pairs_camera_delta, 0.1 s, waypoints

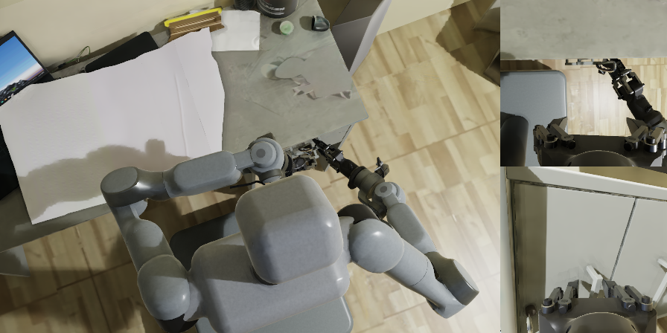R 209 -71 1962, -63 -55 54, 30 47 83, 38. L 141 16 1766, 35 11 93, 88 -38 -29, 89. Camera 1781, 0 -21 -98

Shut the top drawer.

R: position x=-3 y=+6 z=+2 rotation rx=-0.9 ry=-0.1 rz=-0.1 grip=+7 | L: position x=-1 y=+0 z=+0 rotation rx=-0.1 ry=-0.1 rz=+0.0 grip=-1
